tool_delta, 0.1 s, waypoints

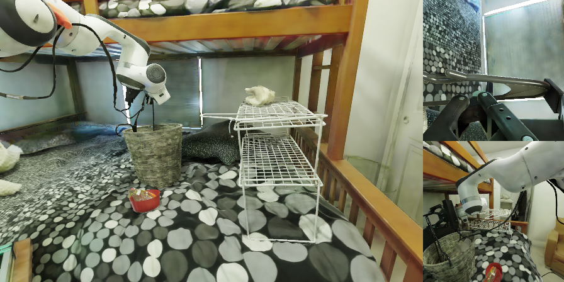R -316 92 1130, -34 27 90, 13 -93 33, 61. Camera 499, 0 30 96, 100 2 0

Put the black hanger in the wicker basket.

R496494518502497501460
